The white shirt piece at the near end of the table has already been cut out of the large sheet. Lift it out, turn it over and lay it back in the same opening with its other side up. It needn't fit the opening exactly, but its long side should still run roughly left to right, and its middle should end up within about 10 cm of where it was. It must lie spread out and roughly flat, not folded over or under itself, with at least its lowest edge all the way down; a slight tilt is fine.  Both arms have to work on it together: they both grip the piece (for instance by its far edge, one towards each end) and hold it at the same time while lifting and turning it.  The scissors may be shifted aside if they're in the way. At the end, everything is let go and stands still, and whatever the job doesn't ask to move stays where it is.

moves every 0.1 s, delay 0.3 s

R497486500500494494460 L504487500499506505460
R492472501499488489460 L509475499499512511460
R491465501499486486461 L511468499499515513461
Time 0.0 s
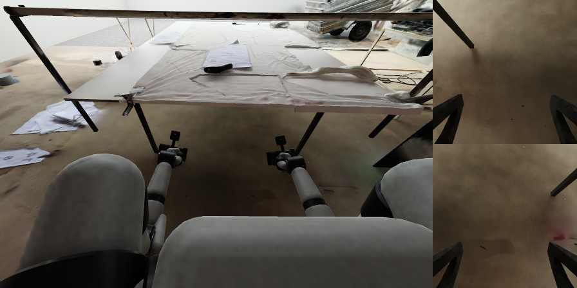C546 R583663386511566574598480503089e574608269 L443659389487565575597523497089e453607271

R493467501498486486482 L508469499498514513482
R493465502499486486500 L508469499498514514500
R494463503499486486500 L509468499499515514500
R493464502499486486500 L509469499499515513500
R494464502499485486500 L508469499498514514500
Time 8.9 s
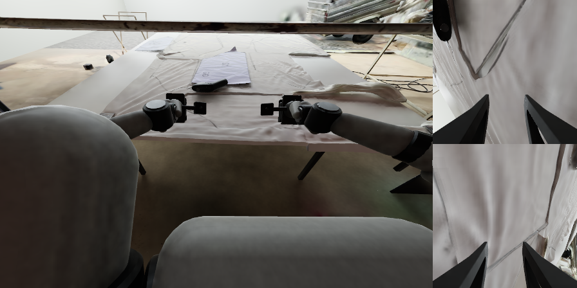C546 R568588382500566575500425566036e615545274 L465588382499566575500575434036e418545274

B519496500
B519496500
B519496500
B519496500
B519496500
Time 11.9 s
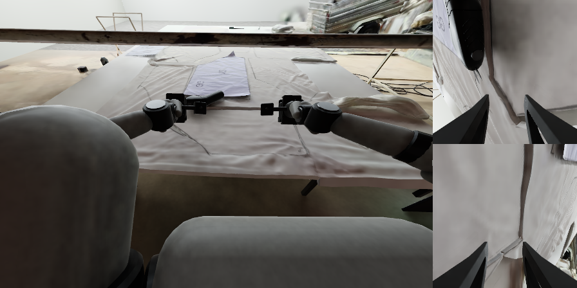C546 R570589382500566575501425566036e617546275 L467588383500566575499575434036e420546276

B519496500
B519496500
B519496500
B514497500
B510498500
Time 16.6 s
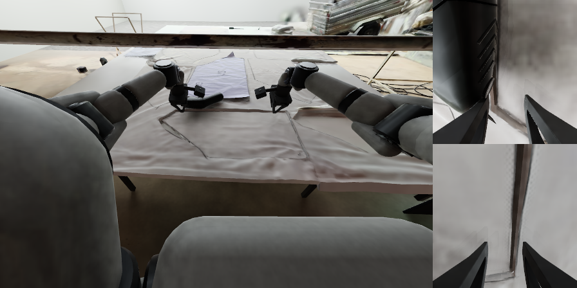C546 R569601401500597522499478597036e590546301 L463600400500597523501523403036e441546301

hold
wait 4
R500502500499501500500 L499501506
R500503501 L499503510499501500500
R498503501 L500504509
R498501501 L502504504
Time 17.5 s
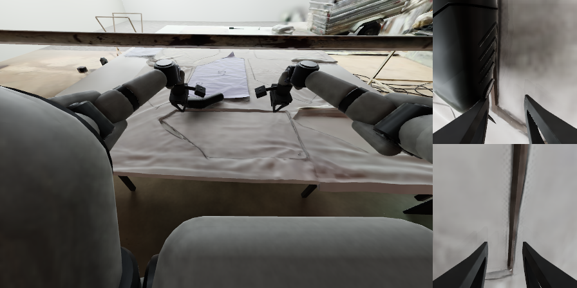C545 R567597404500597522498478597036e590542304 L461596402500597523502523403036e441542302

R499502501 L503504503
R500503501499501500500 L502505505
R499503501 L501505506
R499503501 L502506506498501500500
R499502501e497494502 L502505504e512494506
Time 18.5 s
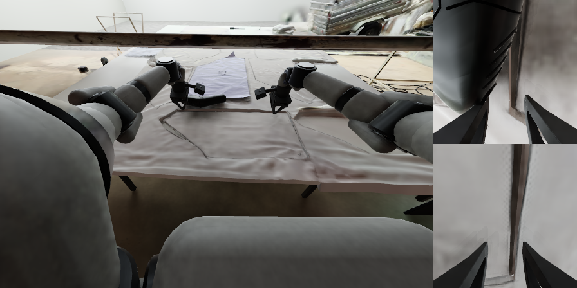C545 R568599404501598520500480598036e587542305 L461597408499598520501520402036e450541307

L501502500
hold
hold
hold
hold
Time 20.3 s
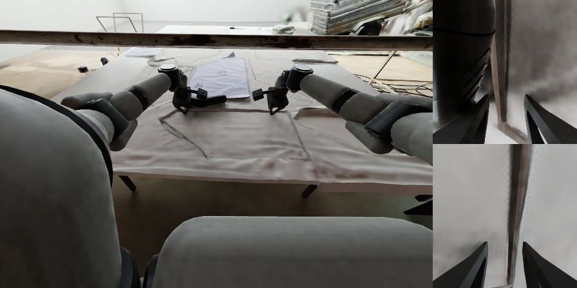C545 R565601405500598522498478598036e587543305 L463602405501598522499522402036e446543305

R502509497 L495505497
R503509497 L495504497
R503509497 L496504497
R503509497 L496503498
R503509497 L498503498
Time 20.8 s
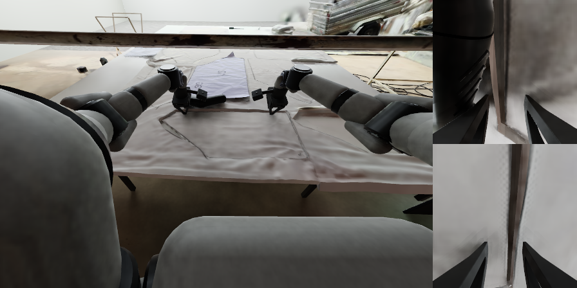C545 R565601405500597522498478597036e586543306 L463602405501598522499522402036e446543305

R503509497 L498502499
R503509497 L498502499
R503509497 L498502499
R503509497 L499502499
R503509497 L499502499
R503509497 L499501499
R503509497
R503509497
R503509497
R504512497498502500465 L499504499500500500464
R504515497498502500465 L499507499500500500464
R503515496498501500479 L501508500500500500479
R504511496498501500493 L501508499499500500493
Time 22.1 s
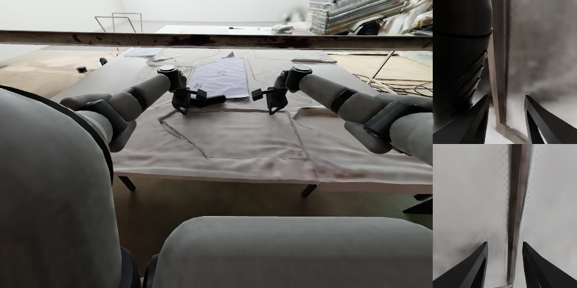C546 R566604403500597522499478597036e587546303 L464605404501598522498522402036e446546303

R504509496498501499493 L501506499499500500493
R504509495498501499493 L500505499500500500493
R504508495 L500505499
R503508496 L501505499
R502508496 L501505499
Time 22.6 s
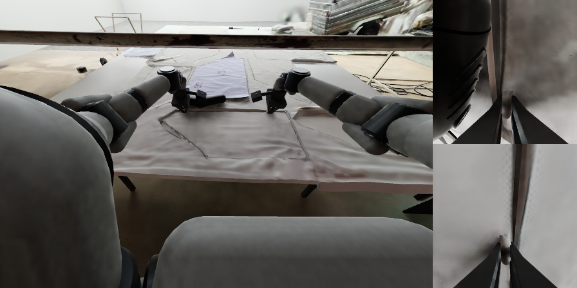C546 R566606403500597523500477597008e586547303 L464606404500598522499522402008e446547303

R502508496 L502505499
R504508496 L502505498
R503508496 L502505499
R503508496 L502505499
R503508496 L501505499
R503508496 L501505499
R503508496 L501505499
R502495494506501500493 L501491497507501500493
R501481492514501500493 L501478495515501500493
R501463489522500500493 L499461492524501499493
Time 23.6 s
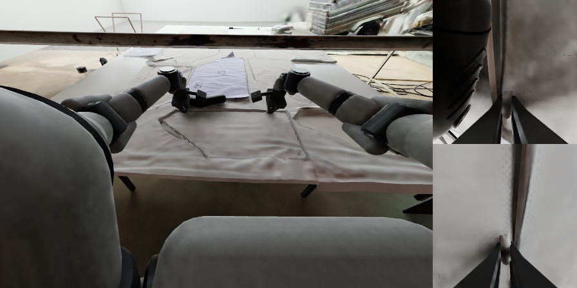C546 R566606403500597523500477597009e587547302 L464606404500597522499522403008e444547302

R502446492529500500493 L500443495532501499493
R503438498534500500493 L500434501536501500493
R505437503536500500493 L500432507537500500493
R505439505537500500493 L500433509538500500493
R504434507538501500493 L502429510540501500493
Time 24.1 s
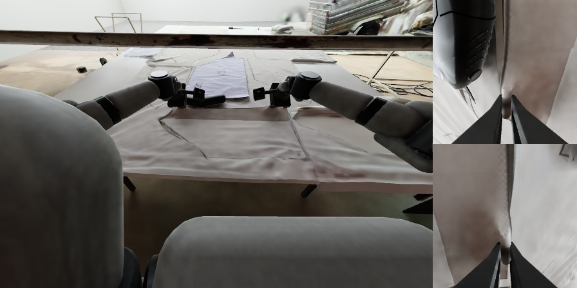C546 R565592399501583556500444583009e601546292 L463593400500584555499555416008e429546291

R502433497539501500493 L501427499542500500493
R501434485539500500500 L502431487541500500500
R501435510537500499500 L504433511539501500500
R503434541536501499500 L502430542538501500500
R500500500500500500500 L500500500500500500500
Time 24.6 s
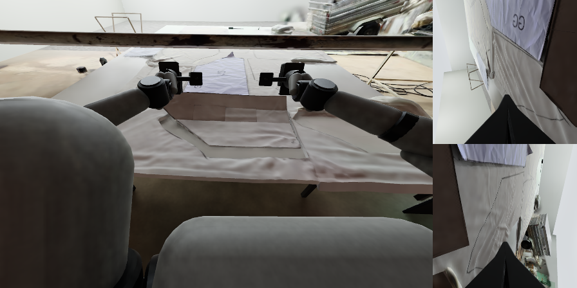C546 R565561400500530595500405530000e610549283 L462562401500531595500595469000e420548282

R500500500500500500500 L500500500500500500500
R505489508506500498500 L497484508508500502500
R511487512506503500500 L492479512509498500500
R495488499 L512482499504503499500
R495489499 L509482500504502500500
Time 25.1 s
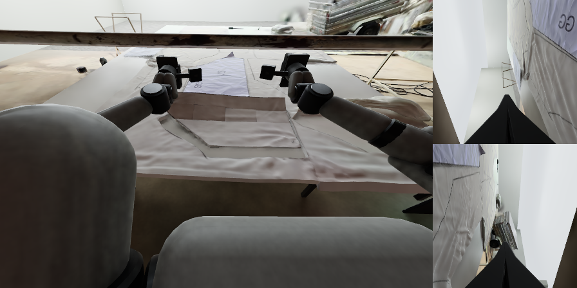C545 R566546408501502600498400502000e609552286 L458550408497505600498600495000e421551283

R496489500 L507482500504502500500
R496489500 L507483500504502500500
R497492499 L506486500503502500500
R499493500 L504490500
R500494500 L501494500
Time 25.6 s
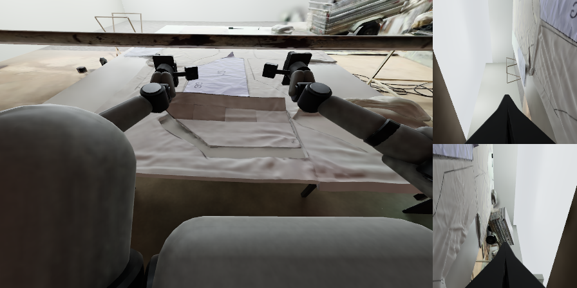C545 R567546410502499600498400499000e607553288 L456549409496502600498600498000e422552284

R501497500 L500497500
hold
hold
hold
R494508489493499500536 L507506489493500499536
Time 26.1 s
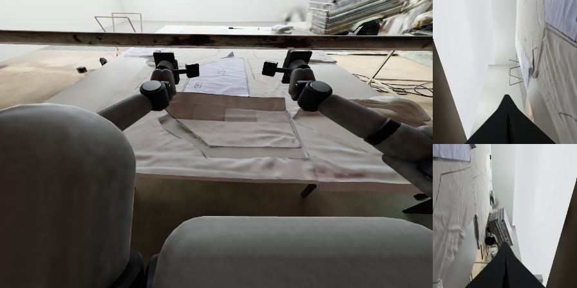C545 R567544409501498600499400498000e608552287 L457546409497500600498600500000e422551284

R488516477485499500536 L514512477486501499536
R492514483488500500528 L510511483488501500527
R495517485488501500508 L504515485488499501508
R493524480483501500500 L507523479483499501500
R486528475480499501500 L515525475480501500500
R489524477481500501500 L512521477481500500500
R491527479481500500500 L509524479482500500500
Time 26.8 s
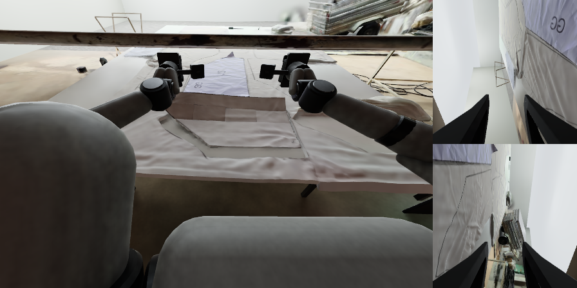C545 R562549401501517599499401517035e610548285 L464550401499517598499598483036e420547282

R490528480480500500500 L511527480481500500500
R491529482480500500500 L509529482481500500500
R490528484481500501500 L510526483481501500500
R490529486481500501500 L510527485481500500500e505487506
R490531488480500501500e492490509 L509528488481500500500e507489508
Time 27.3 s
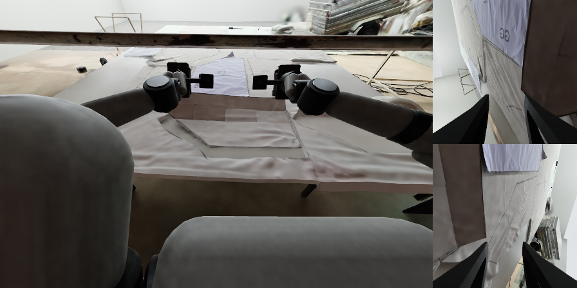C545 R556562390499549587498413549035e611541284 L471562390501548588499588452036e419540281

R493533490480501500500e490491510 L507529491481499500500
R493532491481501500500 L506531491481499501500
R492534492481501500500 L508537491480500501500
R493536492481500500500 L507537492480500500500
R495524495488500500500 L505523495487500500500
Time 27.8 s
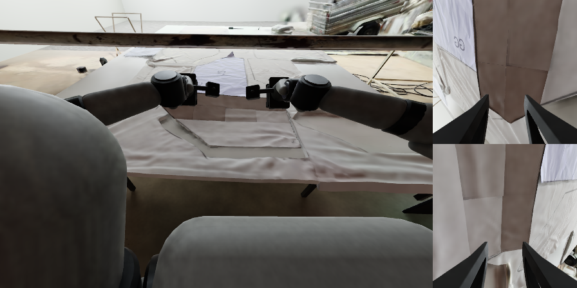C545 R551577384499575566498434575035e608537288 L476575384502573569498569427036e422536284

R495520496490500500500 L505520495489500500500
R495522496489500500500 L503522496489500501500
R495524496488499500500 L502525496488500501500
R495520496490499500500 L503520495490500500500
R497515497494500500500 L502515497494500500500
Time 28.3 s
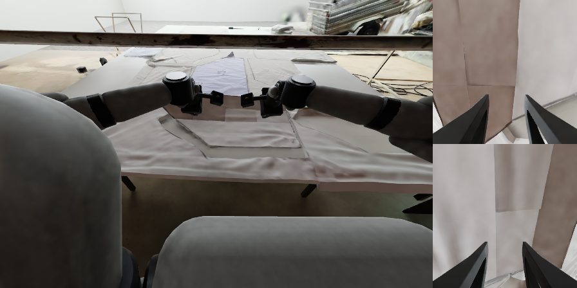C545 R549589382500588548500452588035e603538292 L479587382502587549498549413036e426537289

R498514497497500500500 L500514497497500500500
R500514497 L499515497497499500500
R501511498 L499511497
R501512498 L498511498
R500513499498499500500 L498512498
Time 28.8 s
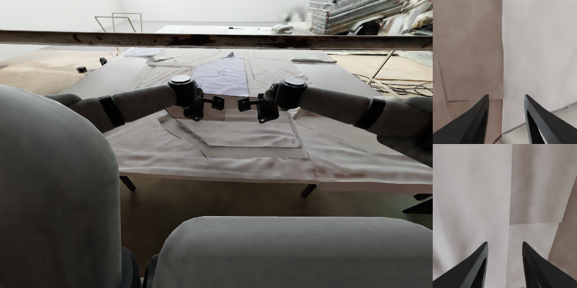C545 R547595381500592539499461592035e600539295 L480593382502591541498541409036e429539292

R500515499 L498514498498500501500
R501514498 L498513498
R500511498 L498509498
R500508499 L498506499
R500506499 L498505499
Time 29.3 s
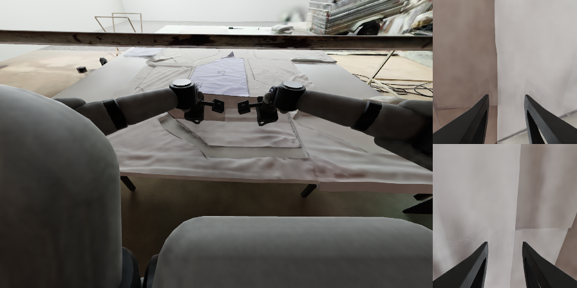C545 R547598381499593537499463593035e600541295 L481597382502592539498539408036e429540292

R501506499 L498505499
R501506499 L498505498
R501506499 L498505499
R501505499 L498504499
R500502500 L499503499
hold
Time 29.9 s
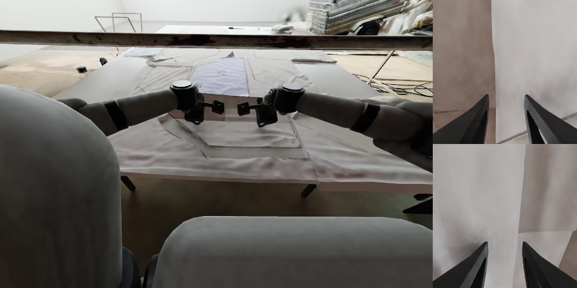C545 R547600381499593537499463593035e600541295 L480598382502592539498539408036e429541292

hold
hold
hold
R500501491 L500500492
R500501483 L499500483
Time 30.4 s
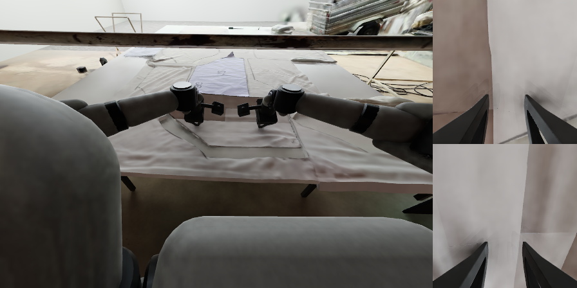C545 R547600381499593537499463593035e600542295 L480599381501592539498539408036e429541292

R500501477 L499501478
R503501478 L495501479
R503501479 L496502480
R502501482 L497501483
R502501485 L497501487
R502501491 L497501492
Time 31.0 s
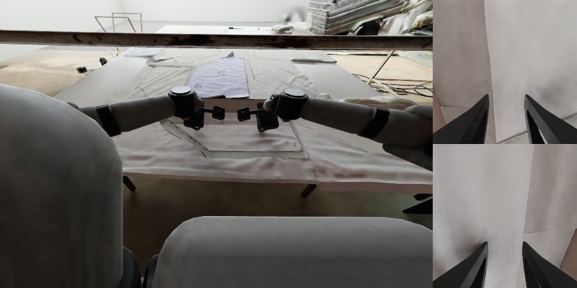C545 R546600373499593538497462593035e603541292 L481599374502592539497539408036e426540289

R502501492 L498501493
R502500490 L498501492
R501501489 L499501490
R501501490 L498501491
R501501490 L498501491
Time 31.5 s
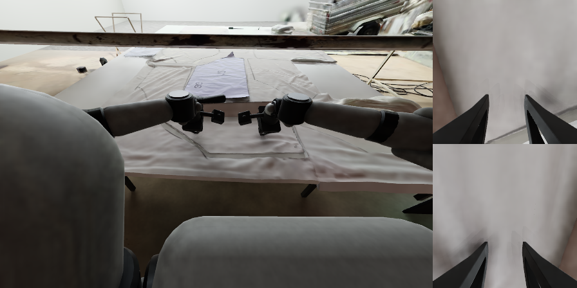C545 R547600369499593538497462593035e605540290 L480599369501592539497539408036e424539286

R501501491 L498501493
R502501494 L499501495
R501501496 L498501498
R501500496 L499500498
R501501496 L499500498
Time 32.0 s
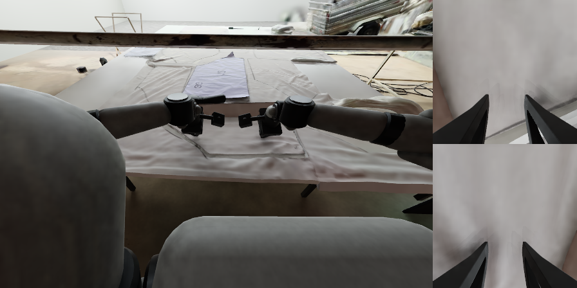C545 R547600365499593538497462593035e606539288 L480599365501592539497539408036e423538284

R501500497
R501501498
hold
hold
hold
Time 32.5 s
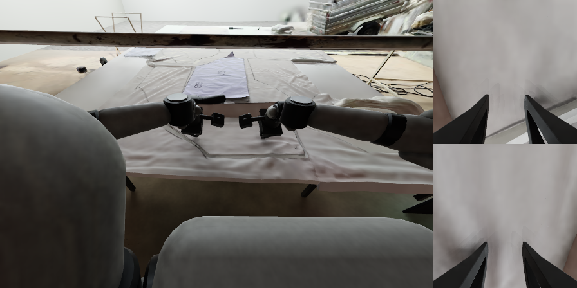C545 R547601365499593537498463593035e607539288 L480599365501592539497539408036e423538284

hold
hold
hold
hold
hold
